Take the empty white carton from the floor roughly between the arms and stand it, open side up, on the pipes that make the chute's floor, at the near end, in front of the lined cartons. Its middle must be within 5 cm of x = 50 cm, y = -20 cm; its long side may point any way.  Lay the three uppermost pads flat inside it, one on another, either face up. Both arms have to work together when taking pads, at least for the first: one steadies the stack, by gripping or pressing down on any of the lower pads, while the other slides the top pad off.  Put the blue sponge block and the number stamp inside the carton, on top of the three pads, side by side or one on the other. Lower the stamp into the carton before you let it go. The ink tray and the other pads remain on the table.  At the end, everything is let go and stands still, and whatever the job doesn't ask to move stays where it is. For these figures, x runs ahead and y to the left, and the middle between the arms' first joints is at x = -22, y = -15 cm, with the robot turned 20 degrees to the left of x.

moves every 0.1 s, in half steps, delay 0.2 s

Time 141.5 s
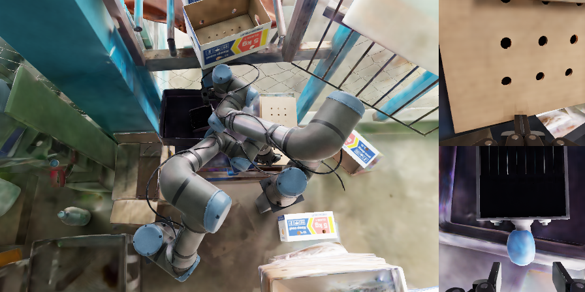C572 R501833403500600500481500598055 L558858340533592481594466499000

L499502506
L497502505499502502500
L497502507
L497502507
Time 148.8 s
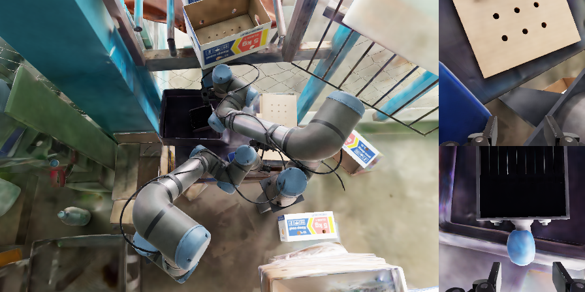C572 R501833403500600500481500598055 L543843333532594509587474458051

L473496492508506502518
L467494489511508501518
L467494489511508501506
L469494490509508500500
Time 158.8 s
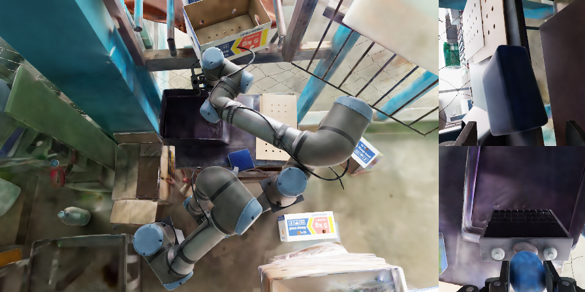C572 R492802402500600500482500598037 L515850330523547585487588454087

R517442483501538507490
R519436482503544508490
R517434482502544510490
R518432480500544509490
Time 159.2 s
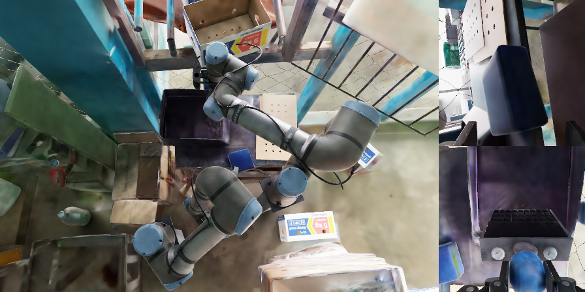C572 R494792400497600501502499600037 L515850330523547585487588454087

R518434480500544509490
R520434481501544507490
R518434480502544510490
R518432480502544510490
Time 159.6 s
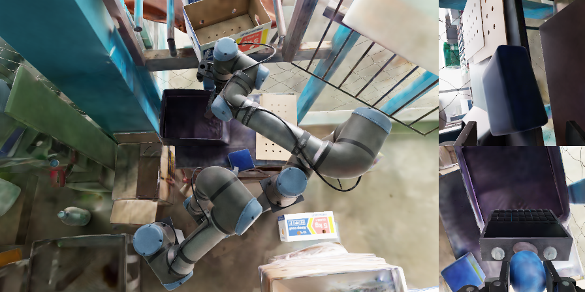C572 R498781396493600503530500595037 L515850330523547585487588454087

R518434480502544510490
R518434480500544509490
R517434482500544509490
R512456488500528504490
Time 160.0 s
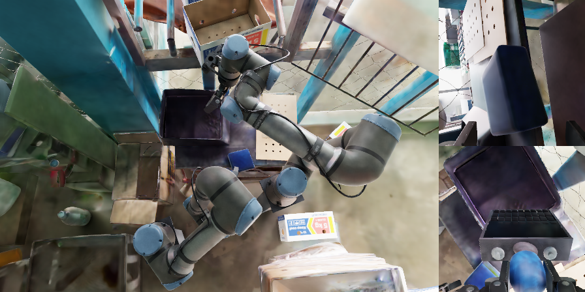C572 R501769393489599506555501583037 L515850330523547585487588454087

R505480494501512503490
hold
hold
hold
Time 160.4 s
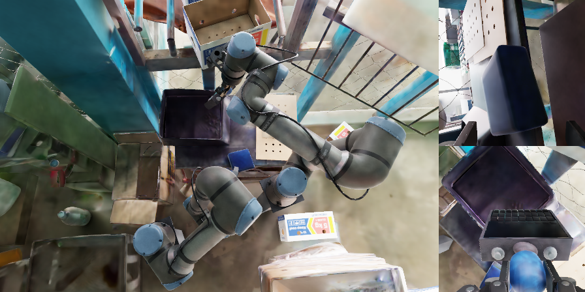C572 R503763391487599508568502573037 L515850330523547585487588454087

R506476492501516503490
R513452486501532507490
R519434482501544507490
R519436482500544509490
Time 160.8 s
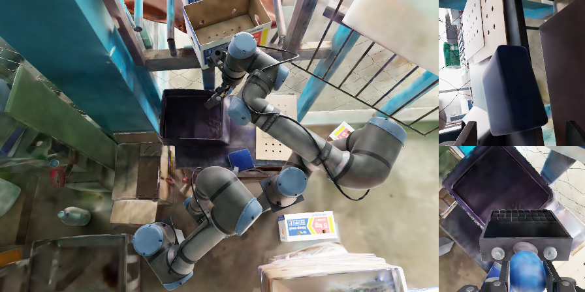C572 R504761390487599509572503570037 L515850330523547585487588454087

R520436481501544507490
R520436481502544510490
R520434481503544508490
R520436481501544507490
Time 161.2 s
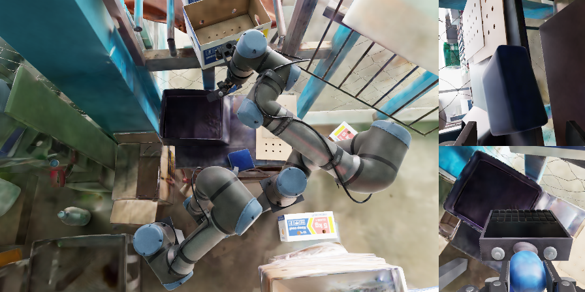C572 R507749387485598514588507547037 L515850330523547585487588454087

R520436481501544507490
R519436482500544509490
R519436482502544510490
R519436482501544507490
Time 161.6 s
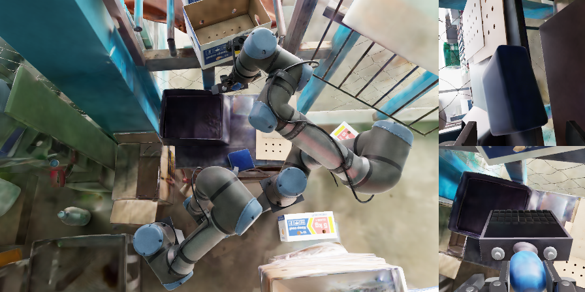C572 R511737383485597519597511521037 L515850330523547585487588454087

R518434491502544510490
R515430500502544510490
R507422528504542515490
R501414549504540515490
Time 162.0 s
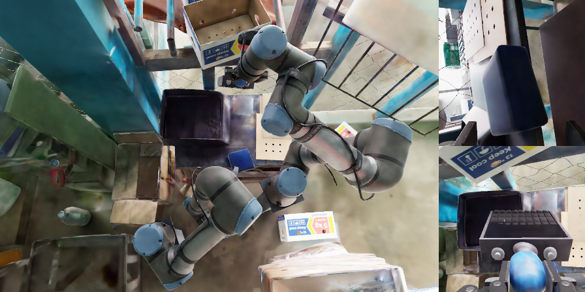C572 R514726381486596524598516493037 L515850330523547585487588454087

R496408575506540520490
R492406584508538521490
R491404591510538522490
R491404591508538521490
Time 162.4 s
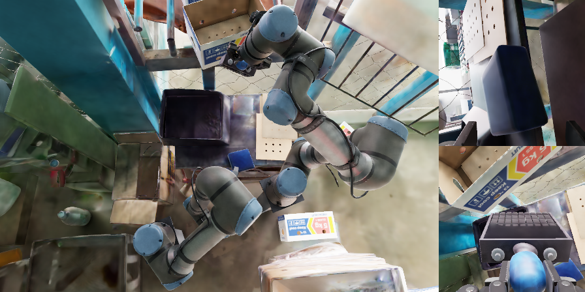C572 R514710390482593531591527469037 L515850330523547585487588454087

R491404591507540523490
R491404591507540523490
R492404589508538521490
R493406587508536521490
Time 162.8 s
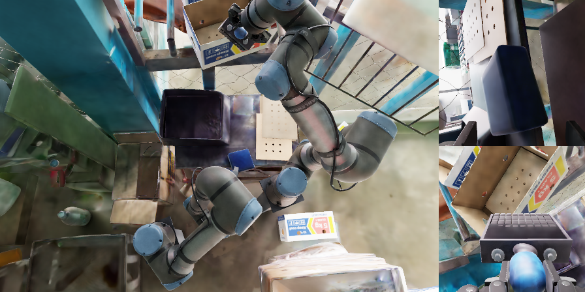C572 R512692406478589540576541450037 L515850330523547585487588454087

R494422574507532519490
R495434564506528516490
R497464536503516508490
R499484517501506503490
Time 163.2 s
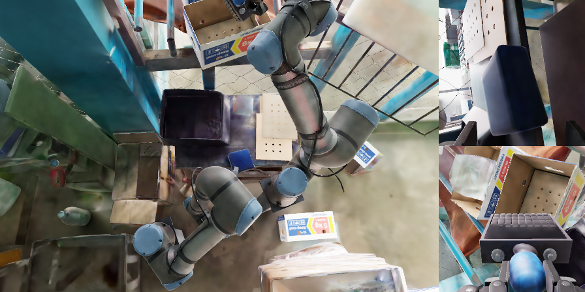C572 R511676421477584549558553438037 L515850330523547585487588454087

hold
hold
hold
hold
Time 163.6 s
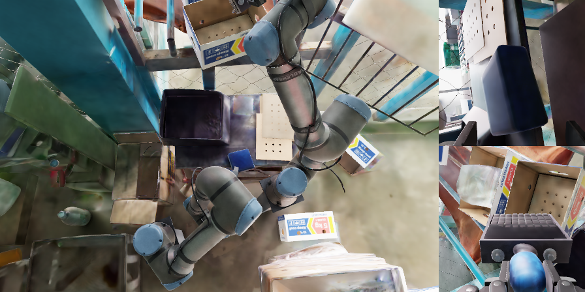C572 R511673424477583551553555435037 L515850330523547585487588454087

R493524519495504497490
R481584564479512493490
R474666622459524488490
R484732662443532485490
R508756667438538487490
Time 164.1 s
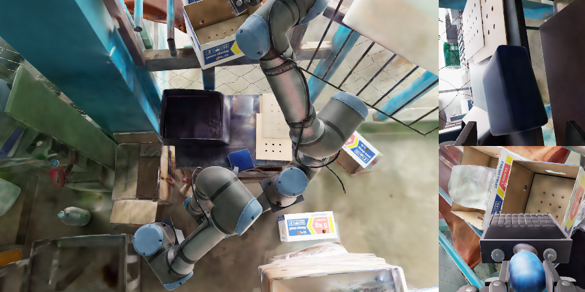C572 R509682431482587546552548429037 L515850330523547585487588454087

R529736641445536490490
R531666594463526494490
R518578542481512498490
R505520509494502499490
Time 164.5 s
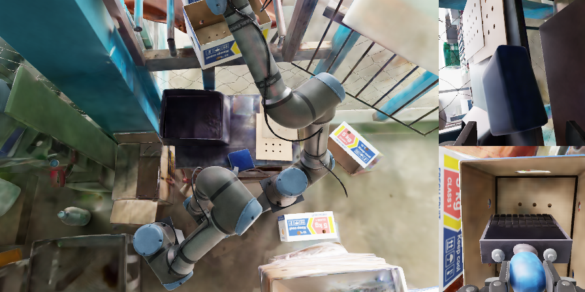C572 R510724459496599515536515408037 L515850330523547585487588454087

hold
hold
hold
hold
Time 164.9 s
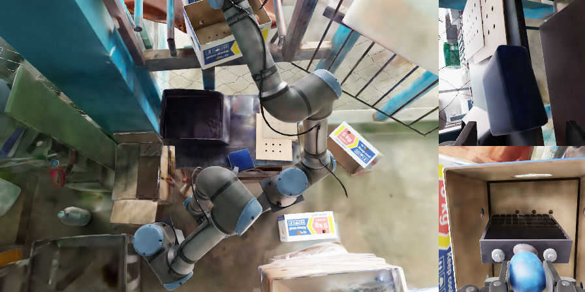C572 R512731462497600509534510406037 L515850330523547585487588454087

R500500500
R500502500
hold
R500502500
R500504500
R500504500
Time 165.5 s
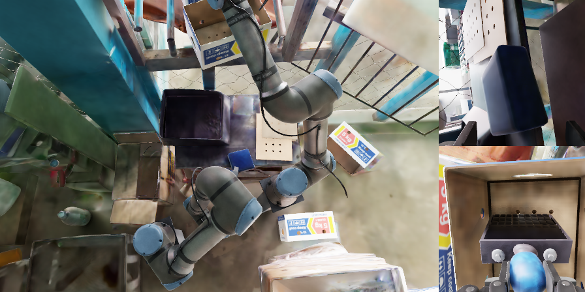C572 R512731462496599509534510406037 L515850330523547585487588454087

R500500500
hold
hold
R499504502
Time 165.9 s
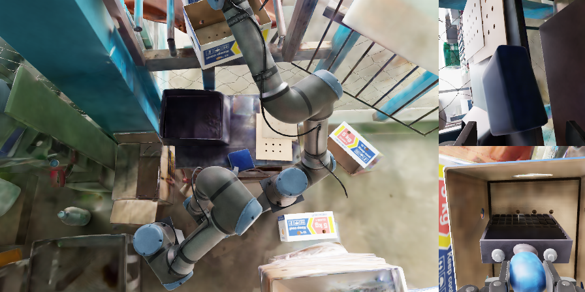C572 R512731462496599510534510406037 L515850330523547585487588454087

R499504502
R488506497
R477506492
R477506492
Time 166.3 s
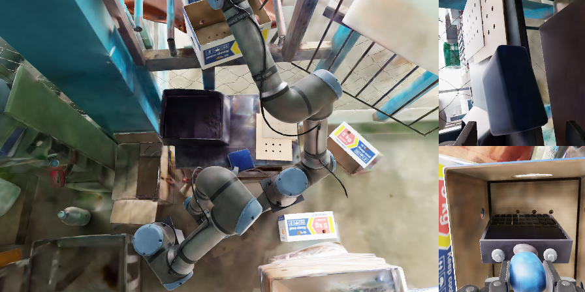C572 R512731462497599509534510406037 L515850330523547585487588454087

R478506490
R476508489
R473508487
R475510488
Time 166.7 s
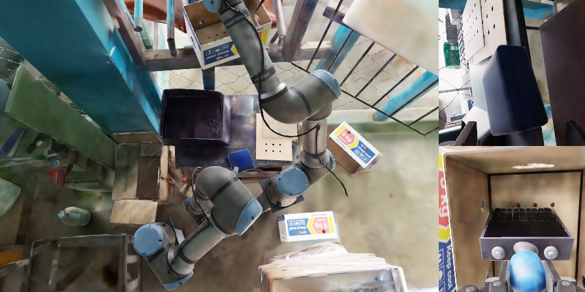C572 R507732461496599510534510407037 L515850330523547585487588454087

R475510488
R476510489
R476512489
R476514489
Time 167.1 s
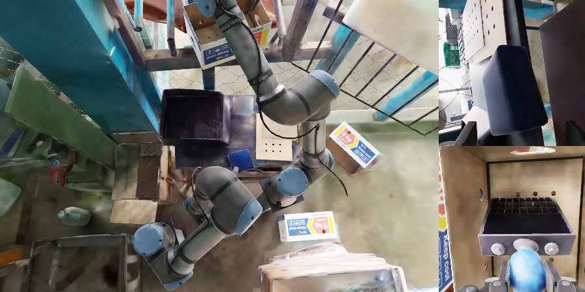C572 R502733459496599510534510407037 L515850330523547585487588454087

R475516488
R485512491
R485514491
R483516490
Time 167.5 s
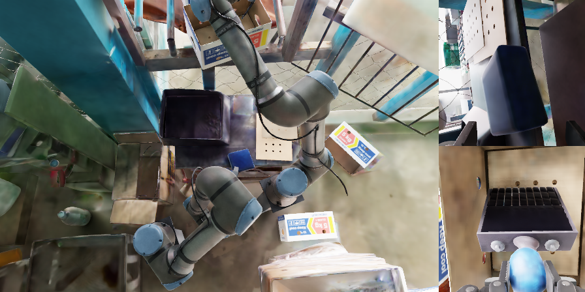C572 R498735457496599510534510407037 L515850330523547585487588454087

R476518489
R484512492
R485514493
R485516491
